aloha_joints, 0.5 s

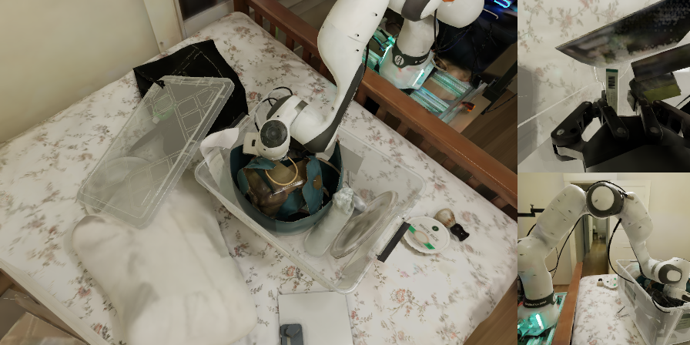R joints 0 44 -3 -105 -15 135 17, 569 -69 36, -23 -21 -95, 8 97 -23, 42. Camera 1008 339 1123, -30 -33 -89, -74 67 0
[-0.005, 0.762, -0.049, -1.834, -0.266, 2.349, 0.289, 0.48]

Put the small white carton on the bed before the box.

[0.005, 0.754, -0.067, -1.851, -0.298, 2.350, 0.305, 0.47]
